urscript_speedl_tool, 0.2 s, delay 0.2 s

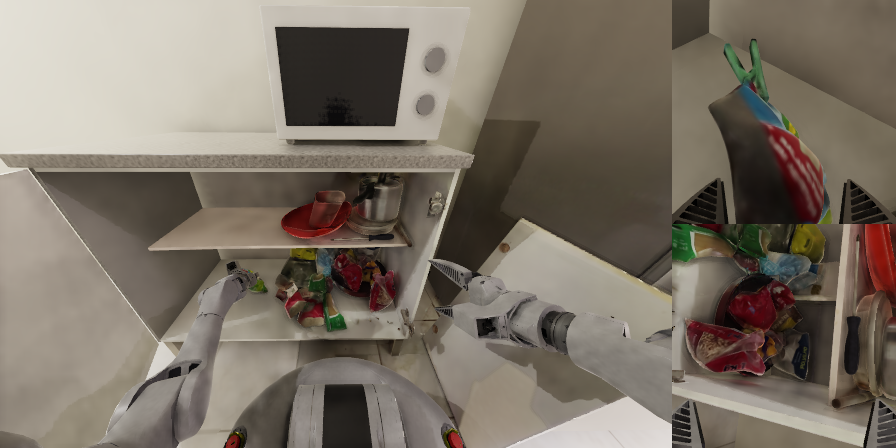R 276 401 356, -21 53 82, -13 -85 52, 119. L -427 703 659, -27 64 72, 85 -20 49, 80. Base. Camera 813, 0 51 86, 100 0 0

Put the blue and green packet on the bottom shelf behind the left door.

speedl(in_tool([0.000, 0.000, 0.000, 0.00, 0.00, 0.00]), a=5) # right
rq_move(0) # right
speedl(in_tool([0.027, 0.004, 0.025, -0.02, -0.01, -0.01]), a=5) # left
rq_move(167) # left
set_base([0.000, 0.000, 0.00])
